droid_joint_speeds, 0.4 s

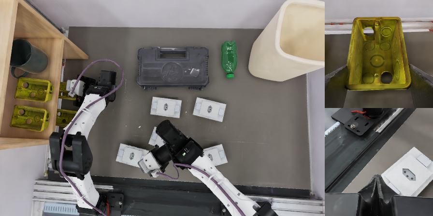R joints 46 111 76 -23 -72 -57, 174 103 138, -58 77 -25, 80 60 -1, 0. L joints -4 136 95 -40 -79 -86, 465 432 49, 10 98 -18, 99 -9 8, 75. Camera 314 -1 861, 11 6 -99, 4 -100 -6

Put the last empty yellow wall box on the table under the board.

[0.00, 0.00, 0.00, 0.02, 0.00, 0.01, 1.00, 0.00, 0.00, 0.00, 0.01, 0.00, 0.01, 0.62]
